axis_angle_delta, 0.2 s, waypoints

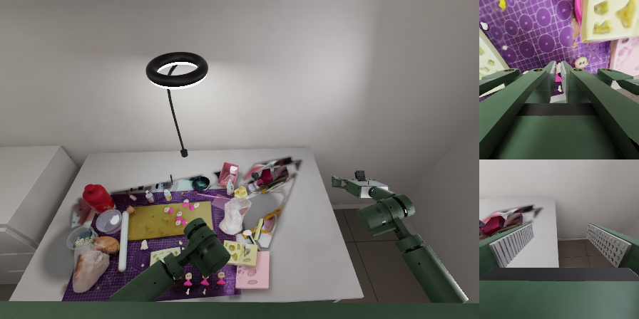R 671 -429 174, 75 -2 -66, -2 -100 2, 85. L 360 104 36, 0 1 -100, -20 -98 -1, 8. Base. Camera 114 -2 905, 67 -1 -74, 0 -100 1

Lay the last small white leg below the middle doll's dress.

right position: 0.0 0.0 0.0
left position: -1.8 -1.6 0.0; rotation: -0.04 -0.02 1.00 7.3; gripper: 0.4
base: 0.0 0.0 0.0
